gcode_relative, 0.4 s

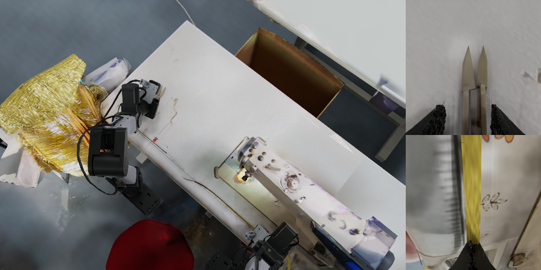R 166 -284 25, 25 -28 -93, 96 0 26, 2. L 292 406 22, 67 18 -72, 25 -97 0, 39. Camera -8 -98 1341, 23 20 -95, 65 -76 0

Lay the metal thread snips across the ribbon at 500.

T1 G91 G1 X0.0 Y0.0 Z0.0 A0.0 B0.0 C0.0 S0.0
T2 G91 G1 X-0.5 Y0.0 Z-1.6 A0.0 B0.2 C0.0 S34.5
